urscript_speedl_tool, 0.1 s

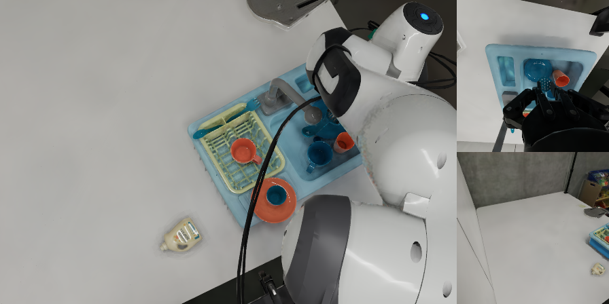R 240 969 328, -16 98 -12, 55 -1 -84, 30. Camera 1097, 0 97 24, 100 0 0

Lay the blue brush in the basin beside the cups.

speedl(in_tool([0.014, 0.007, 0.068, -0.04, -0.01, -0.02]), a=5)
rq_move(255)
